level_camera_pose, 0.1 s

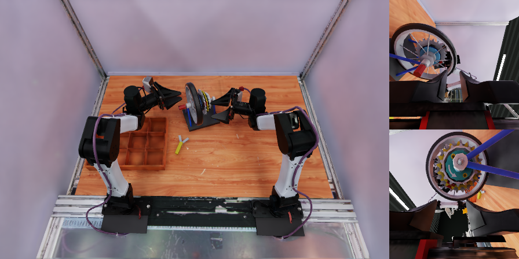R 71 777 567, -95 10 30, 5 99 -16, 80. L -84 719 599, 85 0 52, 0 -100 0, 36. Camera 936, -2 86 51, 100 2 0
R518694392405510530505599484080 L479680400585500552500400500036

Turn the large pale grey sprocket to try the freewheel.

R518698392405511530505598480081 L479679400585500553500400500036
